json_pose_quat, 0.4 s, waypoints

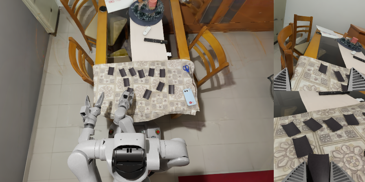R 438 38 54, 73 -15 -66, -23 -97 -3, 46. L 355 272 234, 94 1 -34, 12 -94 32, 119. Camera 23 -36 1333, 31 1 -95, 0 -100 -1
{"right": {"position": [0.438, 0.038, 0.054], "rotation": [0.035, 0.905, -0.109, 0.410], "gripper": 0.046}, "left": {"position": [0.355, 0.272, 0.234], "rotation": [0.095, 0.805, 0.144, 0.567], "gripper": 0.119}}

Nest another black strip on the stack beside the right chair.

{"right": {"position": [0.432, -0.044, 0.056], "rotation": [0.083, 0.899, -0.140, 0.407], "gripper": 0.036}}
